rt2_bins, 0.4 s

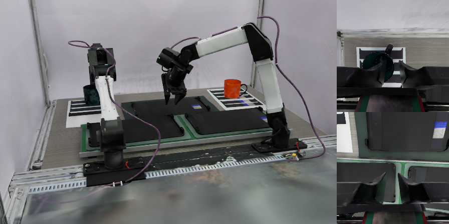R 286 40 114, 62 10 -78, 4 -99 -10, 37. L 650 321 83, 74 0 -67, 0 -100 0, 38. Camera -914 343 565, 90 -22 -38, -24 -97 0

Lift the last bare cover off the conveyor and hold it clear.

0 129 127 101 113 141 128 146 124 126 173 128 119 127 146
